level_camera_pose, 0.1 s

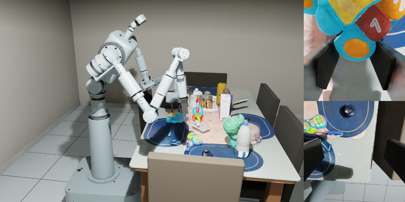R 181 534 1348, 18 98 0, -11 2 -99, 88. L 184 797 1917, -1 100 -1, -100 -1 6, 43. Base. Camera 853, 0 34 94, 100 0 0
R545633587518598500489502401088 L546699729499600499400499506043 B500500500

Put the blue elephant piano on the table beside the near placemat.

L547698741499600500404499527024
